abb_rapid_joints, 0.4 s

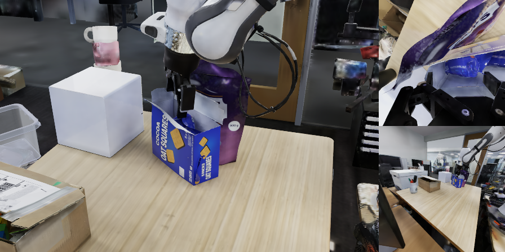R joints -13 10 -10 -126 -16 152 -40, 566 -252 146, 19 -26 -95, -50 80 -32, 88. Camera 318 580 532, 22 -86 -46, -97 -25 0
MoveAbsJ [-12.9,9.9,-9.5,-126.2,-16.5,152.0,-39.5], vmax, fine, tool0;
g_MoveTo 87.8;

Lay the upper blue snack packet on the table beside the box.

MoveAbsJ [-12.9,10.2,-9.6,-125.3,-17.2,151.4,-40.6], vmax, fine, tool0;
